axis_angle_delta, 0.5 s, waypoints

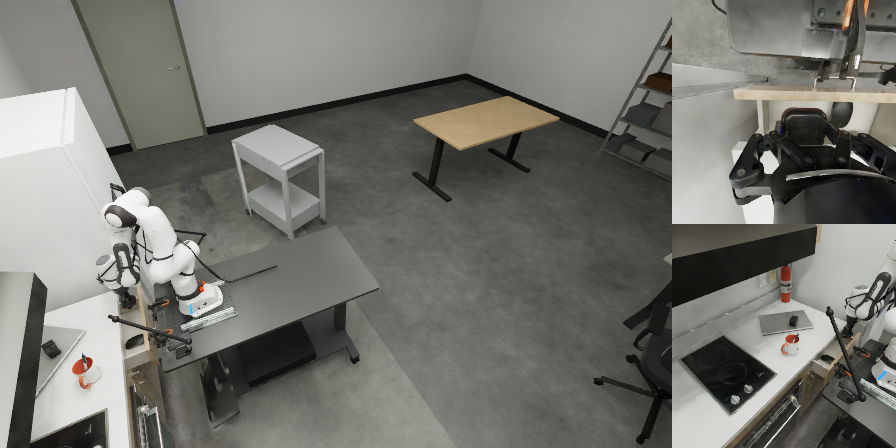R 314 -164 2, 1 -2 -100, -7 100 -3, 73. Camera -183 1389 1584, -33 -68 -65, -90 44 0

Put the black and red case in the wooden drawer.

position: 0.9 0.2 -8.6; rotation: 0.69 0.11 -0.71 2.4; gripper: 3.3
